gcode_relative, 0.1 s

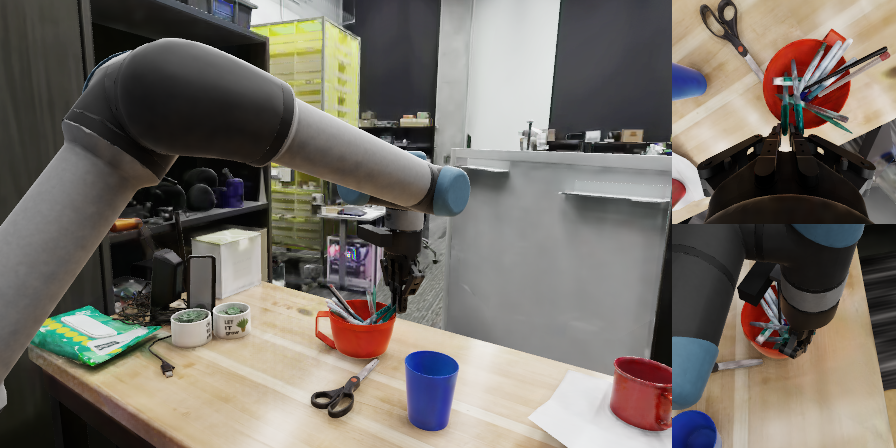R 741 -54 105, -1 1 -100, 53 85 0, 12. Camera -40 -407 426, 82 54 -19, 55 -84 2

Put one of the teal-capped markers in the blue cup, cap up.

G91 G1 X0.0 Y0.0 Z0.0 A-0.1 B-0.1 C0.0 S0.3
